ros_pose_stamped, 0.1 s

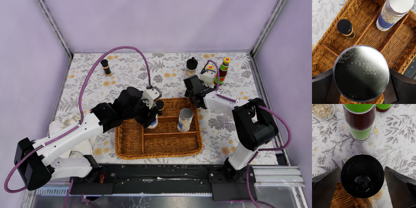R 382 -204 85, 70 -34 -62, -42 -91 1, 84. L 216 47 195, 47 -60 -65, -78 -62 1, 59. Camera -183 2 953, 51 2 -86, 0 -100 -2
right_pose: {position: {x: 0.3818, y: -0.2037, z: 0.0845}, orientation: {x: 0.881, y: -0.191, z: 0.421, w: 0.099}}
right_gripper: {position: 0.0839}
left_pose: {position: {x: 0.2161, y: 0.0473, z: 0.1948}, orientation: {x: 0.818, y: -0.393, z: 0.377, w: 0.188}}
left_gripper: {position: 0.0590}

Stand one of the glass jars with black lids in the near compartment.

right_pose: {position: {x: 0.3810, y: -0.2050, z: 0.0828}, orientation: {x: 0.881, y: -0.190, z: 0.421, w: 0.100}}
right_gripper: {position: 0.0429}
left_pose: {position: {x: 0.2153, y: 0.0368, z: 0.1948}, orientation: {x: 0.817, y: -0.387, z: 0.386, w: 0.185}}
left_gripper: {position: 0.0181}
